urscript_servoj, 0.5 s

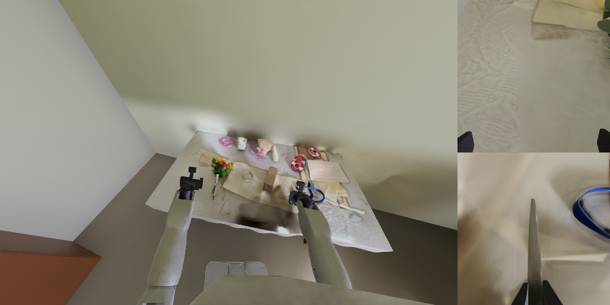R joints 8 -8 -9 87 -14 -40 -6, 530 -385 58, 62 -16 -77, -24 -97 0, 10. L joints -7 9 0 -97 -1 41 0, 585 295 160, 76 10 -64, -2 -99 -17, 89. Torso joints -135. Base. Camera 158 60 909, 66 0 -75, 1 -100 0
servoj([0.1480, -0.1432, -0.1518, 1.5165, -0.2437, -0.6908, -0.1077]) # right
rq_move(226) # right
servoj([-0.1180, 0.1623, -0.0046, -1.6899, -0.0100, 0.7075, -0.0080]) # left
rq_move(2) # left
set_torso([-0.135])
set_base([0.000, 0.000, 0.0000])

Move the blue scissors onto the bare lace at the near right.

servoj([0.2041, -0.1654, -0.1949, 1.5823, -0.2605, -0.7132, -0.0941]) # right
rq_move(255) # right
rq_move(60) # left
